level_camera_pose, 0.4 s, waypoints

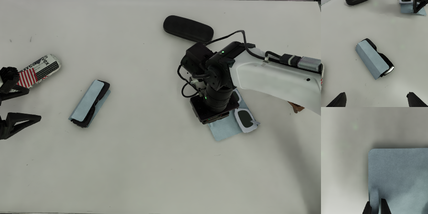R 131 687 313, 1 100 -2, 93 0 37, 8. L -298 575 295, 71 58 41, 51 -1 -86, 77. Camera 712, 0 89 45, 100 0 0
R533672328501600498593500537008 L426644324571558541551499414077

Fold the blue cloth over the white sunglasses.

R535665329501600499593500537002
